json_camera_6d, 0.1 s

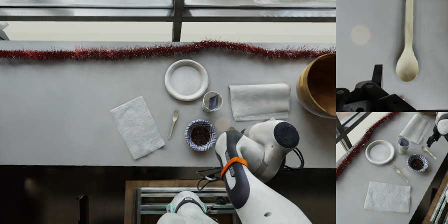R 302 117 820, 0 17 98, -96 -26 4, 76. Camera 940, 0 -19 -98
{"arm": {"position": [0.302, 0.117, 0.820], "rotation": [-0.265, 0.950, -0.168, -0.964, -0.262, 0.043], "gripper": 0.076}}

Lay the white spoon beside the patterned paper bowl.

{"arm": {"position": [0.302, 0.120, 0.820], "rotation": [-0.282, 0.942, -0.181, -0.959, -0.277, 0.052], "gripper": 0.088}}
